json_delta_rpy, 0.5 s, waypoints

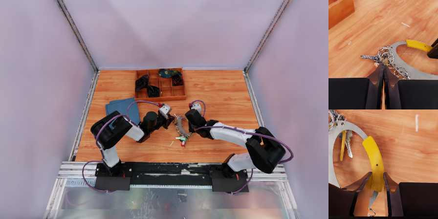R 251 -128 42, 64 11 -76, 17 -99 0, 18. L 292 -14 69, 61 -75 -24, -75 -65 13, 2. Camera -167 19 944, 51 2 -86, 1 -100 -1

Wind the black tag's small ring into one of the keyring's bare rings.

{"right": {"position": {"x": -0.8, "y": 1.1, "z": -1.5}, "rotation": {"roll": 0.1, "pitch": -0.2, "yaw": 0.5}, "grip": 0.00}, "left": {"position": {"x": -0.2, "y": 1.1, "z": -2.9}, "rotation": {"roll": 0.6, "pitch": 0.3, "yaw": -0.5}, "grip": 0.00}}
